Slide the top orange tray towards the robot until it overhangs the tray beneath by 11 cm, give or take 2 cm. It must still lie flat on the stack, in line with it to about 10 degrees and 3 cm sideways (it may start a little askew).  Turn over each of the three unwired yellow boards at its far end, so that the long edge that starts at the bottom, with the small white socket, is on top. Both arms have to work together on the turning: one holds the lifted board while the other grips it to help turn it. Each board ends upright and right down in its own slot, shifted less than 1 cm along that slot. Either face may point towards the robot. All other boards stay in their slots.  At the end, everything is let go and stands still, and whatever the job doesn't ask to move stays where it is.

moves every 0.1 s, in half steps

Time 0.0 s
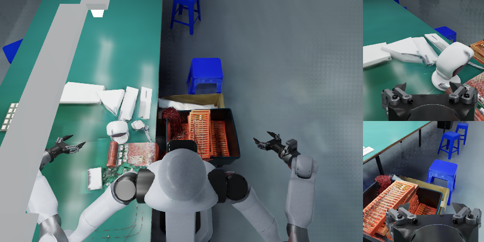C563 R615760366470558576592496540090e613731225 L364764360539559571589497454090e386733235

R499502502e503498503
R495504509498496499500e513496511
R489510520497492501500e528490524
R486518531496488501500e541484536
R483524539494486500500e551478548
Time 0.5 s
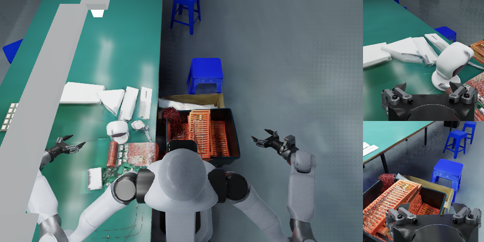C563 R612763371465560572589497546090e619729231 L364764360539559571589497454090e386733235

R476530547491484501500e560474562
R470538553489482501500e564468576
R464546558488478498500e566464589
R460552558486476498500e565462603
R455560559482476496500e559458616
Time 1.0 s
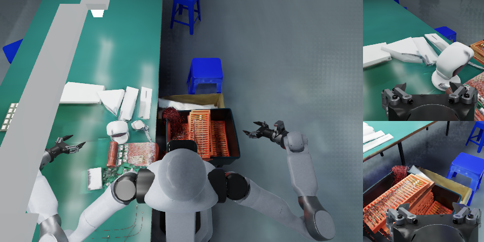C563 R604772384454566560580500561090e634721250 L364764360539559571589497454090e386733235

R449568559481476494500e553456629
R445574560482474492500e541456638
R444580555482472490500e530456647
R443582553482474486500e515454652
R443586546482474484500e500458656
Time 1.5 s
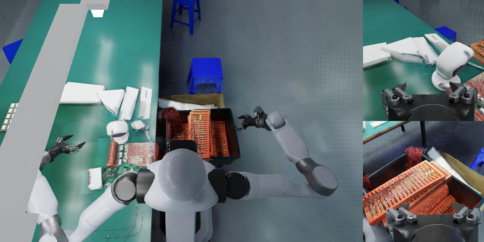C563 R589790399449578536563505577090e644710286 L364764360539559571589497454090e386733235

R441586544483472482500e484460659
R451586541484474478500e467462658
R448580542487474477500e452466653
R451580534488474477500e438472644
R453574535491474476500e427476634
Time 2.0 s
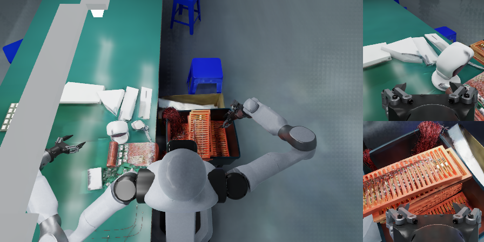C563 R573811410458590513543506590090e634700326 L364764360539559571589497454090e386733235

R458570532493474477500e420480623
R457562534497474478500e413484611
R464556534497476476500e412490595
R462546532499478479500e412492583
R463538530502480482500e417494567
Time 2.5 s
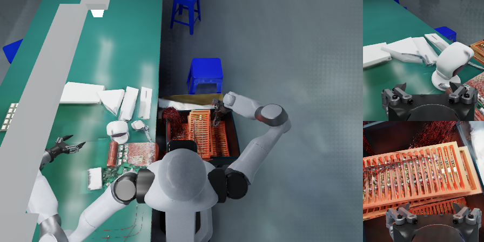C563 R561826418476597503522503598090e612697354 L364764360539559571589497454090e386733235

R468532527503482484500e423496555
R471524524502484486500e433498543
R477518520502486488500e445500533
R482514515502490492500e459502522
R491508510501496496500e477500513
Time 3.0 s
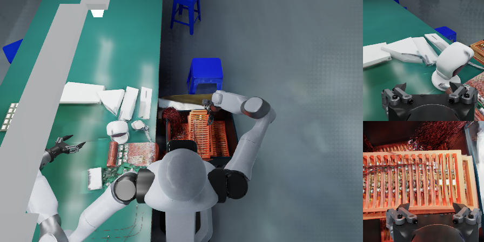C563 R554831424486599502508499600090e596696365 L364764360539559571589497454090e386733235

R499504504e490502505
hold
hold
hold
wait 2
R501508498500498500479
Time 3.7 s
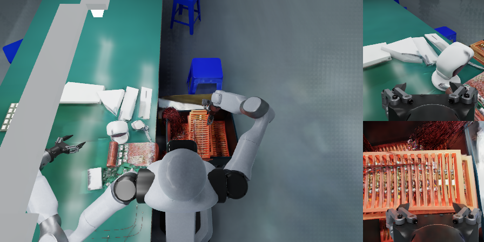C563 R554832424487599502508499600090e595696365 L364764360539559571589497454090e386733235

R503514497500498500479
R503516497500500500485
R503514499
R503514499
R501512498
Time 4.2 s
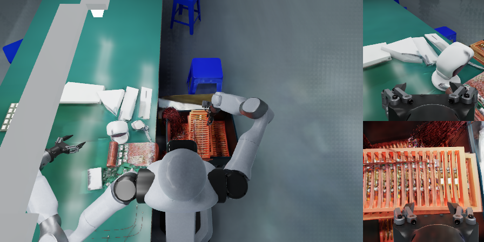C563 R554836423487599502508499600070e595698366 L364764360539559571589497454090e386733235

R501510498
R500506500
R499506502
R499508502
R500510500500498500500
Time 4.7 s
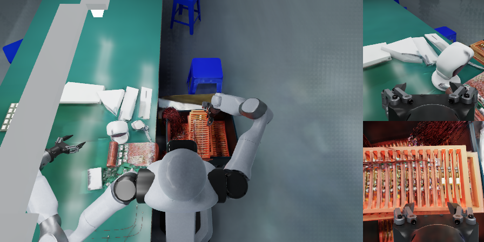C563 R554838423487599502508499600070e595700366 L364764360539559571589497454090e386733235

R500506500
R501506503
R501508503
R500508500
R500506500
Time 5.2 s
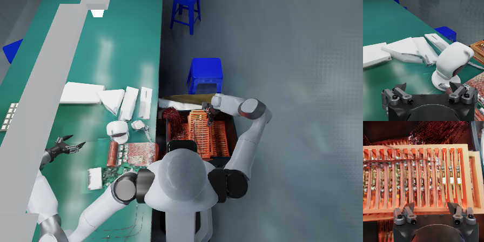C563 R554839423487599502507499600070e594701366 L364764360539559571589497454090e386733235

R499506502
R499508502
R499508502
R499506502
hold
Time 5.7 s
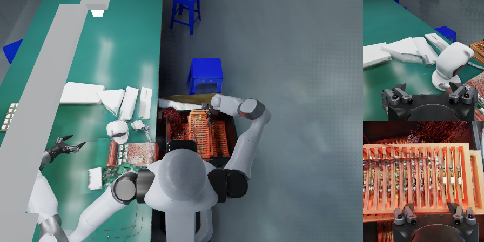C563 R554841423487599502507499600070e594702367 L364764360539559571589497454090e386733235

hold
R500498500500500500460
R500498500500500500460
R500500500500500500460
R500500500500500500460
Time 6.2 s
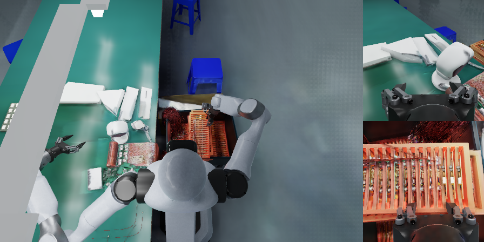C563 R554841423487599502507499600061e594702367 L364764360539559571589497454090e386733235

R500500500500500500460
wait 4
R498498493
R499496485
R496498473498498499490
R495500469498494499490
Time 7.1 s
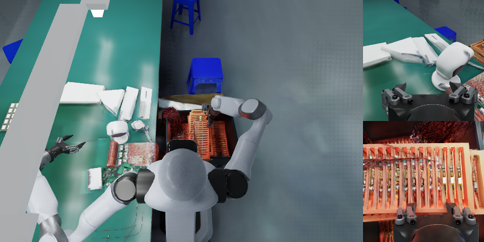C563 R554841420487599502506499600061e595701366 L364764360539559571589497454090e386733235

R495500469
R497500470499496502490
R498498468497494501490
R497498470
R495498471500496500490
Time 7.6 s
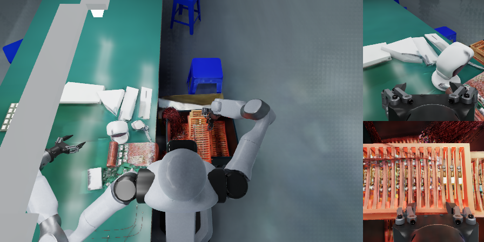C563 R554841414487599501503499600061e597699364 L364764360539559571589497454090e386733235

R497498470500496500490
R497500465498494499490
R498500468
R499502472
R498502474497498501490
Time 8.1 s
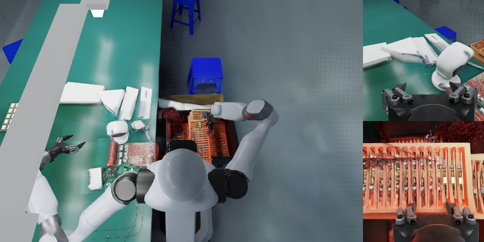C563 R553841408487599501500499600061e600697363 L364764360539559571589497454090e386733235

R497502482
R499502489
R499500496500500500514
R499500496500500500509
R499500496500500500506
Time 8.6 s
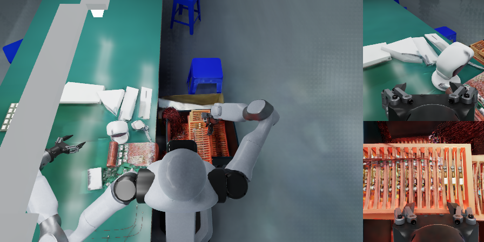C563 R553841406487599500499500600069e600697362 L364764360539559571589497454090e386733235

hold
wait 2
R501490498
R501478498
R500470500
R499470504
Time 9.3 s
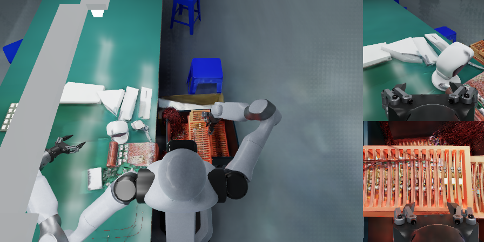C563 R553838405487599500499500600069e601694361 L364764360539559571589497454090e386733235

R494482513
R490494518503500503500
R489498522
R492500518504500501460
R490498518504500501460
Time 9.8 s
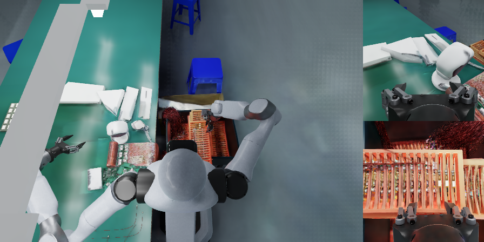C563 R552835408486599501499499600048e601694362 L364764360539559571589497454090e386733235

R489498515503500503460
R491500516503500503471
R494500513502500501483
R494500511502500501493
R492498512
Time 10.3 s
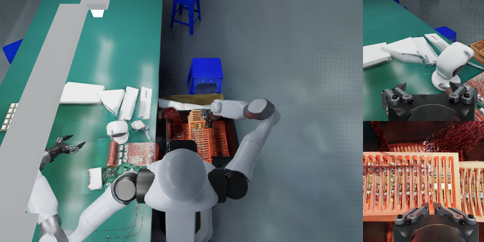C563 R550835411485599503499497600010e600694362 L364764360539559571589497454090e386733235

R492500512
R492498512
R492500512504500501500
R492500512
R492502510
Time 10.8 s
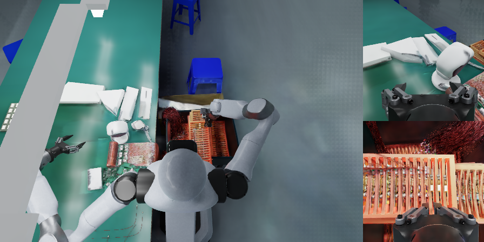C563 R549835413485599504499496600010e599695363 L364764360539559571589497454090e386733235

R492504510
R492504512501500503500
R492504510
R494504511
R493502508
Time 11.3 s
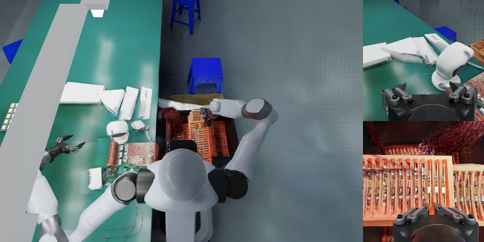C563 R548836414484599504500496600010e598696363 L364764360539559571589497454090e386733235

R496500505
R497498503
R497500503
R497500503
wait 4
L503500505e497498503
L507498517499504502500e487492513
L517496537501510503500e474482527
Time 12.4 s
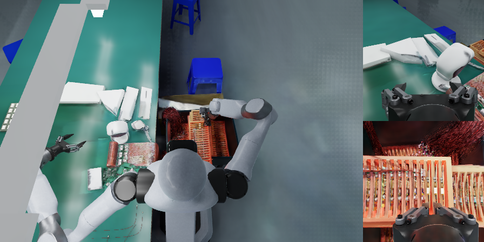C563 R548836415483599504500495600010e598696364 L365763363540559570588498452090e384732237

L526494557503516505500e462472540
L536498571500520506500e454464557
L548498585500524506500e447458571
L561502596500526506500e447452586
L575508605500528506500e449448599
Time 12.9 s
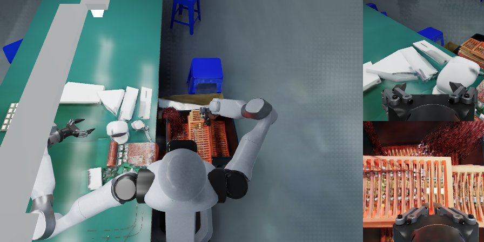C563 R548836415483599504499495600010e598696364 L375761382549560564578503437090e374723251

L595514609501530504500e453446613
L611522610499532504500e461446626
L625532606499532504500e471446640
L641538603499532502500e485450649
L657548593497534501500e501458656
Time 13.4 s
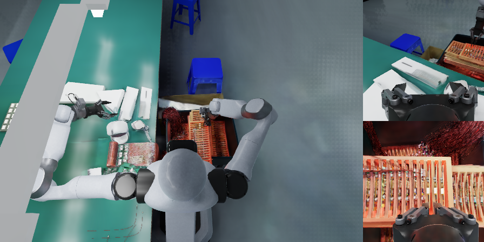C563 R548836415483599504499495600010e598696364 L410767413565561546554506416090e366709289

L671554583496534501500e516464663
L677558570496532501500e534466660
L684564556498530499500e548476655
L687574538497528497500e563486649
L689576522495526496500e576494641
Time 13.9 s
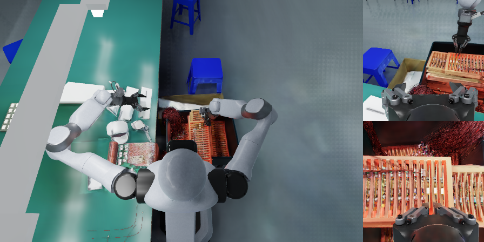C563 R548836415483599504499495600010e598696364 L458781429576559526529504404090e377702329

L682576509494524498500e586500629
L678572495497524497500e592506616
L669570484497522497500e595512603
L658566474497518497500e594514585
L643556469497516497500e590516572
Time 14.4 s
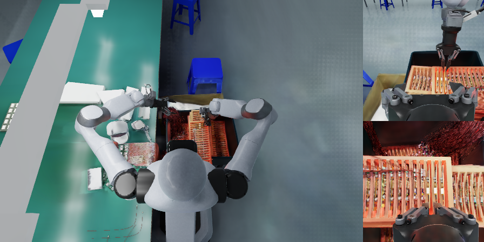C563 R548836415483599504499495600010e598696364 L503797427582556510511501401090e400704356

L625550465497514497500e584516559
L605542469499512497500e574516545
L583534470499510497500e561514533
L559524479499506497500e543510523
L532516487e525506513
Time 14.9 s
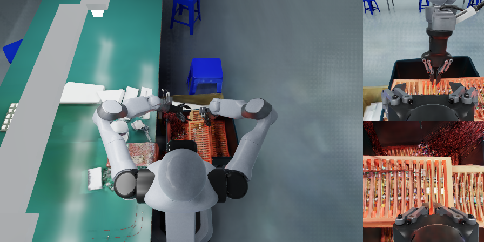C563 R548836415483599504499495600010e598696364 L525805420584554502502500400090e415707366

L509508497e509504505
hold
hold
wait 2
R501504503501500503500 L503500499500502500460
R501510504503500503500 L503500499500502500460
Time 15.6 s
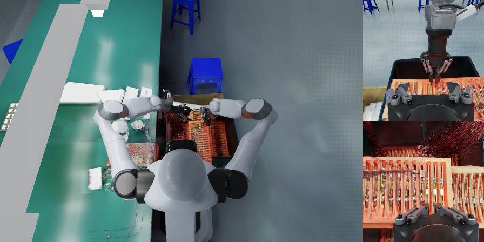C563 R547837415482598505499494600010e598697364 L527806420584554501502500400069e417707367

R505512504 L502500501538524500460
R502510501 L500500500575548501471
R502508501 L499500497585556503483
R502508501 L499498497585556503493
R502506501 L499500497583556502500
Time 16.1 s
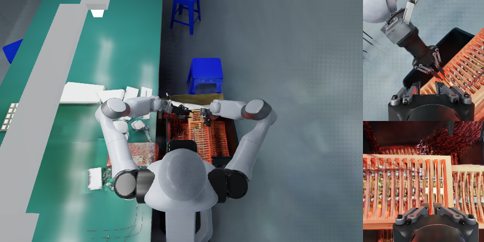C563 R548839416482598506500494600010e598698364 L527806420584554502461562432031e420704368

L499500497583556502500e489514496
R500502500500500500490 L500500500586556501500e483522494
R500502500500500500490 L501496504591558498500
R501490498 L499496502595564499500
R501478498 L500496500599566501500
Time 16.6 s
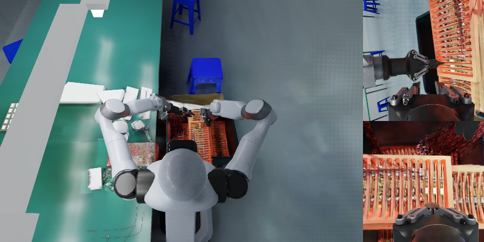C563 R548839415482598506500494600001e598698364 L527806420584554501446584506031e418706367

R502470501499500502500 L500498500599566501500
R501472503499500504500 L501498498594564501500
R501472504499500515500 L499498504588556501500
R500472506499500521500 L497498503582552501500
R506482506499502515500 L497500501548532501500
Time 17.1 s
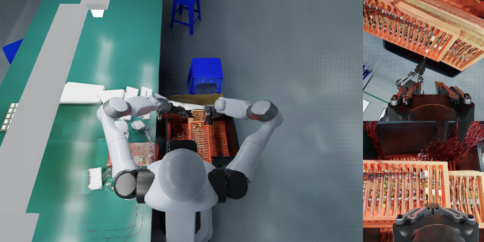C563 R548832416472596505500495600001e604696360 L527806420584554500477536590031e422703369

R501484509499500516500 L499500502544528502500
R498482508496500524500 L499500504559538500500
R508486509497502522500 L499498502554534501500
R506486508500502519500 L496500505527516500500
R501486509500500519500
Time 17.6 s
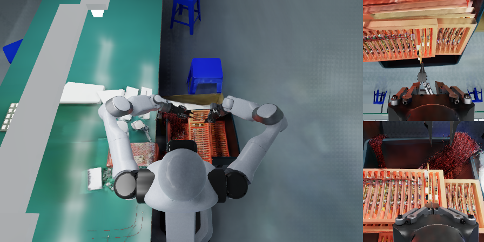C563 R547828417456590503500497600001e609699357 L527806420584554500499501600031e425701369

R502486507498500518500
R506490508497502516500
R504490508499502515500
R504490506500500513500
R503490503498500512500 Le489510496
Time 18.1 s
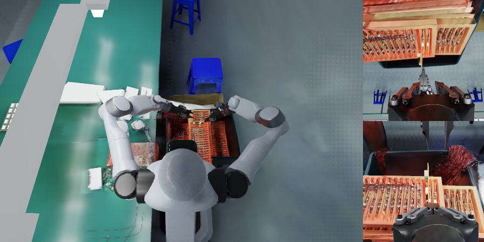C563 R547825418442582501499498600001e613703355 L527806420584555500500500600031e425701369

R502492507498500512500 Le487510496
R503492505499500515500
R504494506499502510500
R506494506499502510500
R500490506500500513500
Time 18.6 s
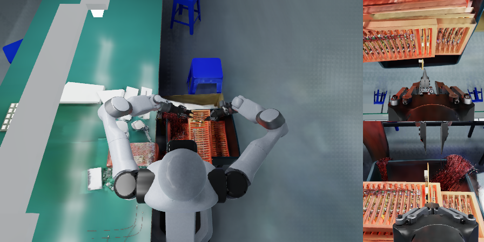C563 R546823419434575500499499600001e614707354 L527806420584554500500500600031e423702369

R504492506498500512500
R503492505498500512500
R504492508500500513500
R503492503499500510500
R505496504
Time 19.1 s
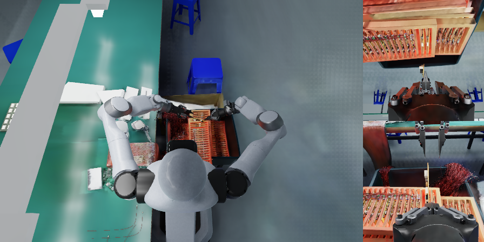C563 R547821419426568498498501600001e614712354 L527805420584554500500500600031e423702369

R503498503
hold
hold
hold
L503508499500500500483
L503516499499498502483
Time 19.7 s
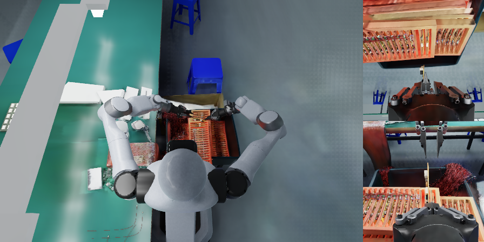C563 R547821420426567499499501600001e614712354 L527806420584554500499500600026e423703369

L503514497500500500489
L504512495
L504516495
L506514496
L506512496
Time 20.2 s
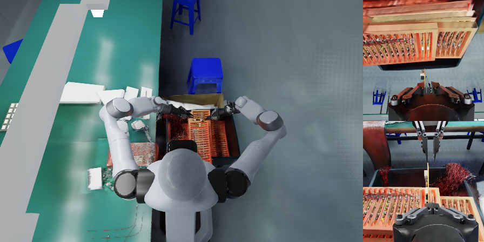C563 R547821420426567499499501600001e614712354 L528810420584554501499500600015e424706370

L503512497
L503512497e496516499
Re494490506 L503510497e494516498
Re494490506
hold
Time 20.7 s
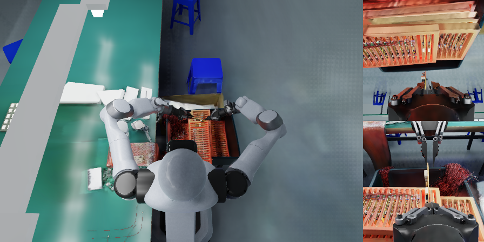C563 R547821420426567499499501600001e613711354 L528812419584554500499500600015e424708369

L499500502499500502486
L500500500499500502486
L502498501500500500493
hold
hold
